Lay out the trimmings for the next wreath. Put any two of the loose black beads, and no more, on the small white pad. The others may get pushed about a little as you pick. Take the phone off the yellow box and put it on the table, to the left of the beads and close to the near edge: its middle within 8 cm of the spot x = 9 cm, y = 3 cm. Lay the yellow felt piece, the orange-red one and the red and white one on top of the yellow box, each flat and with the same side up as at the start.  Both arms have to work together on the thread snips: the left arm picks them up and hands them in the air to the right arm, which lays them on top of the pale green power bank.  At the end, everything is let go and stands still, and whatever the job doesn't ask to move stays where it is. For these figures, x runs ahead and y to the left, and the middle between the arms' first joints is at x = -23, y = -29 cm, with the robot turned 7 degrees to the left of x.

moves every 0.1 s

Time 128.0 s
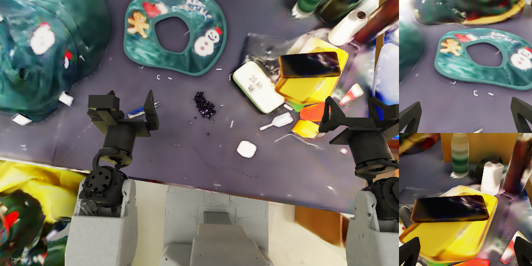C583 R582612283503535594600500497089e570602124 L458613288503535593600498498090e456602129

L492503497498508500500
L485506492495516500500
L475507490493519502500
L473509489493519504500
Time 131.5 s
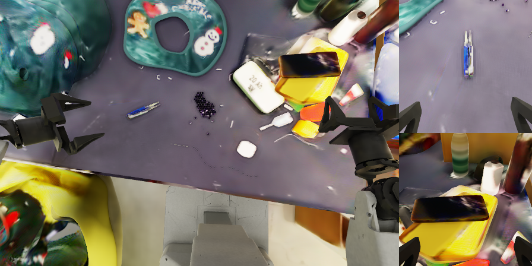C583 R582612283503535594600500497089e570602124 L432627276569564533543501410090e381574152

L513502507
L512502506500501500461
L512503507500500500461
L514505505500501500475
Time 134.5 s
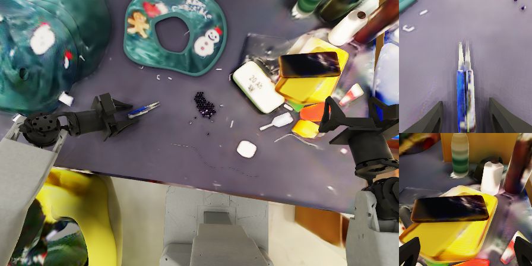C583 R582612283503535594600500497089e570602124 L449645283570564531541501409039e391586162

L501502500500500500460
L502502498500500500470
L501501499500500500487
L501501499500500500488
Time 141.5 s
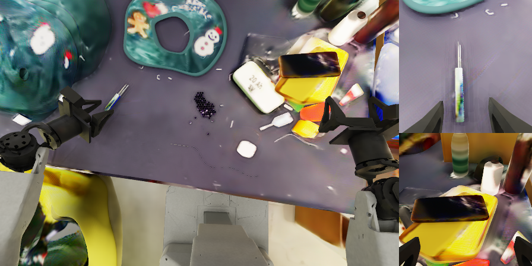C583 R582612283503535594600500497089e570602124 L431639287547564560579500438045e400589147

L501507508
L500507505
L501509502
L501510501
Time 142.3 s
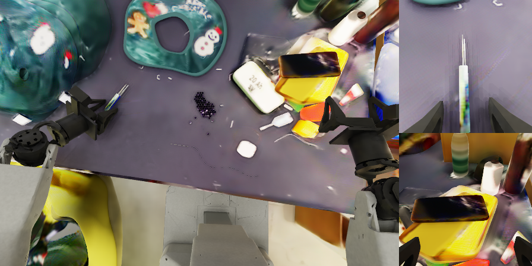C583 R582612283503535594600500497089e570602124 L431645289547564561579500439045e402591149

L501504502500499500460
L500503501500499500460
L502502499500500500470
L502502498499500500491
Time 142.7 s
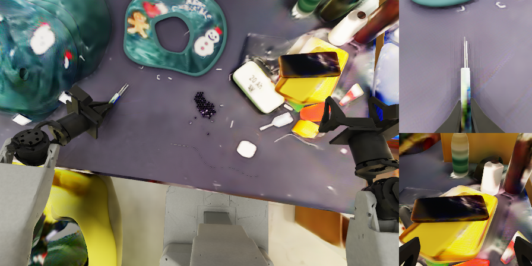C583 R582612283503535594600500497089e570602124 L431645290546564562580501440009e403592149

L501502499499500500493
L501502499499500500493
L501501499500500500493
L501502499
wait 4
L499486500
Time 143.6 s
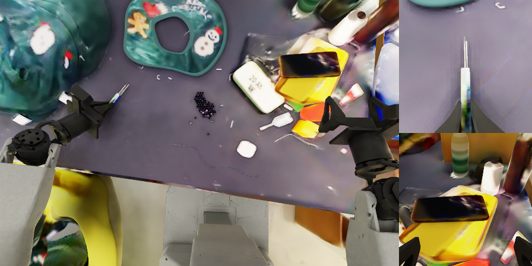C583 R582612283503535594600500497089e570602124 L432645290546564562580501440009e402592149

L499473500500501500493
L493459503500508500493
L486450507501514500493
L475453511502517502493
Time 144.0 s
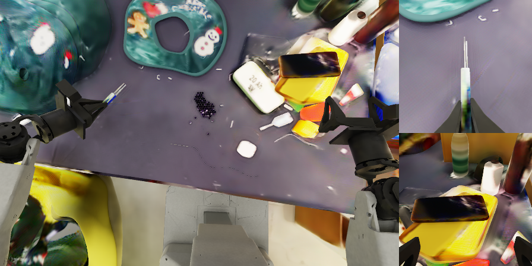C583 R582612283503535594600500497089e570602124 L430633288554565553572498430009e395587152

L473459514503519503493
L477466512502520502493
L475471511501520501493
L476470512501520501493
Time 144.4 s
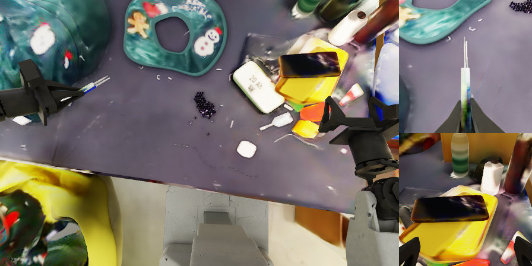C583 R582612283503535594600500497089e570602124 L422621292567564537549498413009e381576164

L475470513502519501493
L483478511502511501493
L491488508502503501493
L499495503
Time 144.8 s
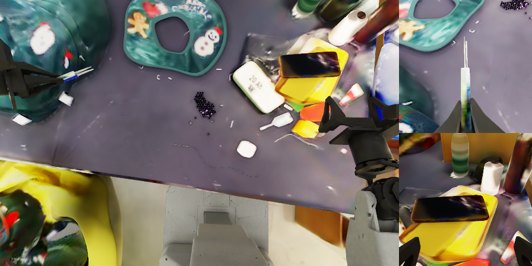C583 R582612283503535594600500497089e570602124 L416614296570565529537501407009e376570172

L503500498
L502499499
L501497500
L500498501
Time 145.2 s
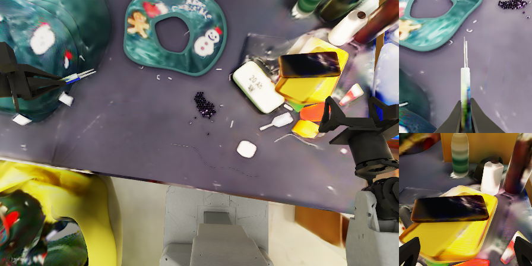C583 R582612283503535594600500497089e572602124 L417615295571565529537501407009e376571172

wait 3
R499501506498492500500
R499501511495485500500
R503499515495482498500
R507498517496483496500
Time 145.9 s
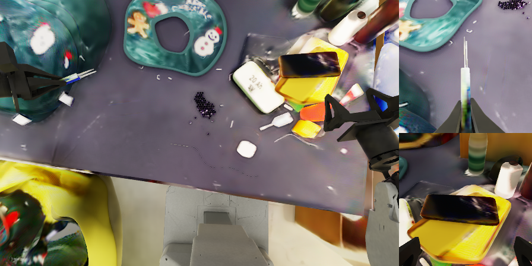C583 R581612286485540590599501516089e584602129 L417615295571565529537501407009e376571172

R501500516495481497500
R502501515495481497500
R503499516495482497500
R503500516495482496500
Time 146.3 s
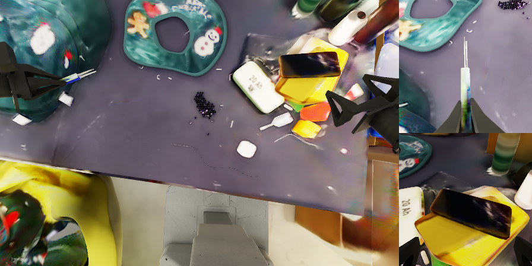C583 R581613292463547580591501541089e604601140 L417615295571565529537501407009e376571172

R503499517496482496500
R502499516496481496500
R504499516496482495500
R504499517497482495500
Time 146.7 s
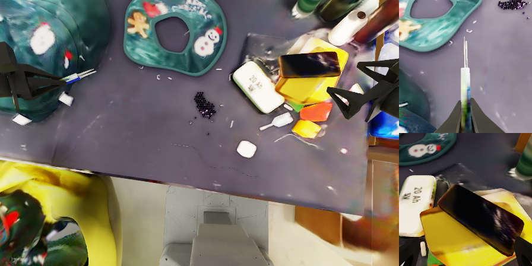C583 R580614296446554564577501564089e622596154 L417615295571565528537501407009e376571172

R504498518497482495500
R504498518497482495500
R506497519498482494500
R507496519499482494500
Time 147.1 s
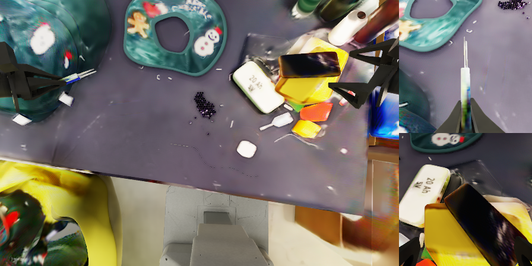C583 R579615301434560545557502582089e634589170 L417615295571565528537501407009e376571172

R506497519499482494500
R506496520499483494500
R505496519500485495500
R504496515500489496500
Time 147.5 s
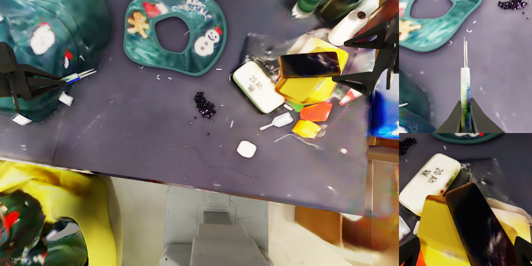C583 R579615306429565527537501593089e639583185 L417615295571565528537501407009e376571172

R504496515500488496500
R503499514500484495500
R503500518500482494500
R504493517501490496500
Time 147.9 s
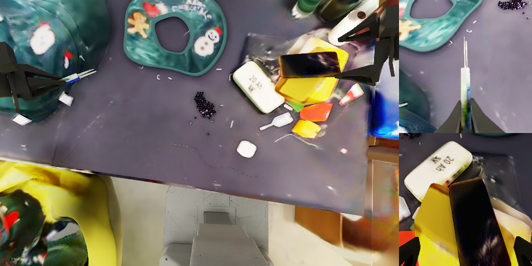C583 R580616309430570510516502599089e640579197 L417615295571565528537501407009e376571172

R503493516501491496500
R501498511501489496500
R500499511501489497500
R499497509501494499500
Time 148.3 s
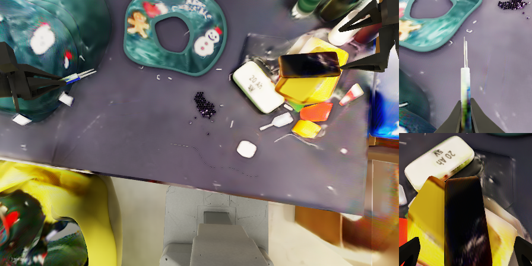C583 R581615314432573503504500600089e638577205 L417615295571565528537501407009e376571172

R500498508500494498500
R500500507500492497500
R500501509500490497500e498488522
R498497510501491498500e500487521
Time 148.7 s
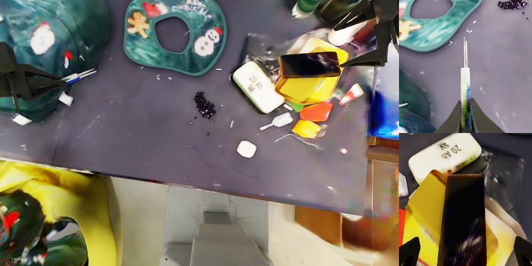C583 R580617315435576493491501600089e637575211 L417615295571565528537501407009e376571172

R501494509501496499500
R502493506
R503498502
R502501499
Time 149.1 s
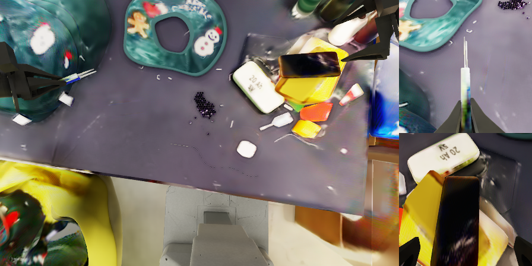C583 R580615317435576493489500599089e637573214 L417615295571565528537501407009e376571172

hold
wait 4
R495510497
R489519494500502500500
R485527491500503499500
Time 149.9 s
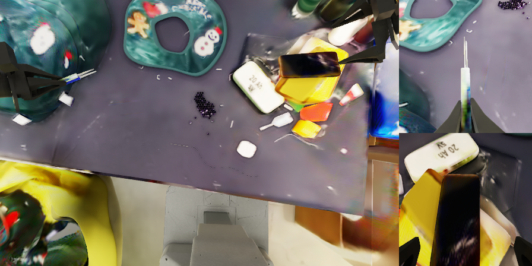C583 R580618316435576495492500600089e637574213 L417615295571565528537501407009e376571172

R484530487500503499500
R487519491
R489515493
R492514497500501500500e498503499
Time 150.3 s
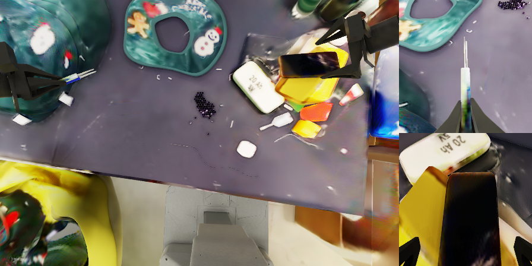C583 R575628312436576495494501600089e635577209 L417615295571565528537501407009e376571172

R491515497
R495509498
R497508499
R498509500
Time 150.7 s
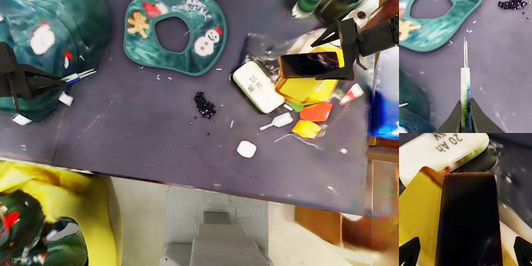C583 R574631313435576497495500600089e635578209 L417615295571565528537501407009e376571172

R497509500
R497510499
R497509499
R497509499500501500500
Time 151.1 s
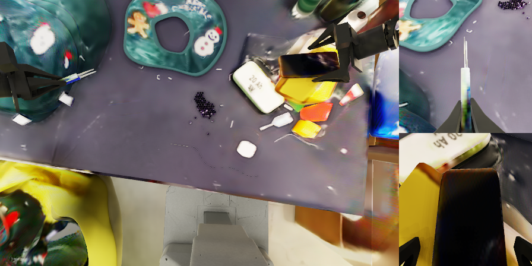C583 R573634312435576497495500600089e634579209 L417615295571565528537501407009e376571172

R498509499
R498506499
R499503500500500499460
R498500501501499499460
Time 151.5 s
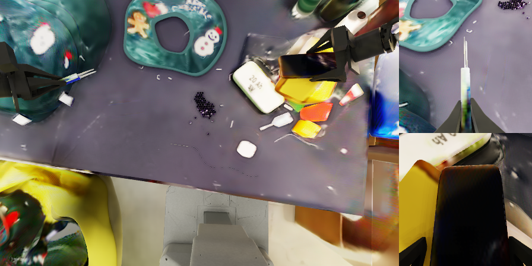C583 R573636312435576497496501600073e633579209 L417615295571565528537501407009e376571172

R498501501501499500460
R498501500501500500460
R498501500500500500460
R499501500500500500460
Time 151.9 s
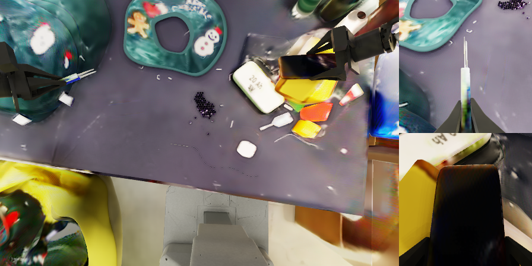C583 R573636312435576497496501600070e633579209 L417615295571565528537501407009e376571172

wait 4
R499487500
R499473500
R491464496
R481460493
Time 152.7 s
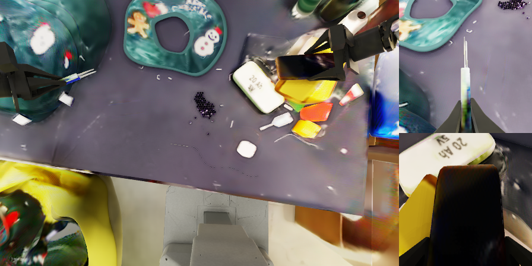C583 R569630310436577496496501600070e634579208 L417615295571565528537501407009e376571172

R478469492501499501490
R475483490
R474493488
R473496487500498500490
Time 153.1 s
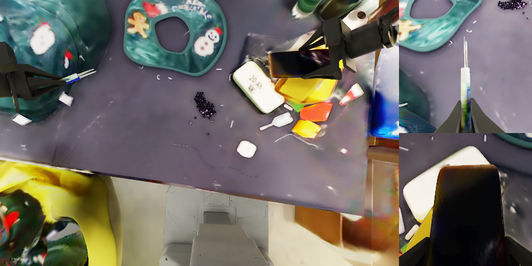C583 R561624308437577497496500600070e634579208 L417615295571565528537501407009e376571172

R468496485
R464495485
R463495485
R475494490
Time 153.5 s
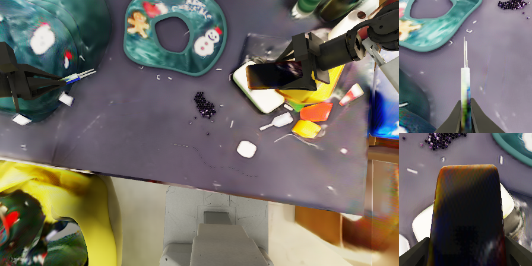C583 R546625301437577495494501600070e631582207 L417615295571565528537501407009e376571172

R476494490500498502490
R473495489
R466495485
R474494489
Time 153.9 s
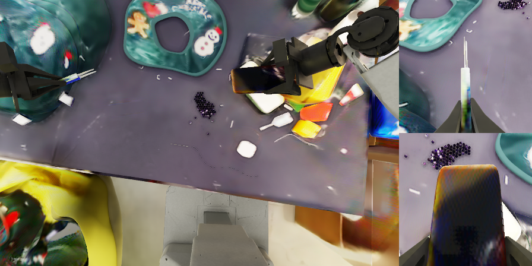C583 R536625298436577496494500600070e627585207 L417615295571565528537501407009e376571172

R476494490
R477496490499499500490
R474495489
R471494489500498501490
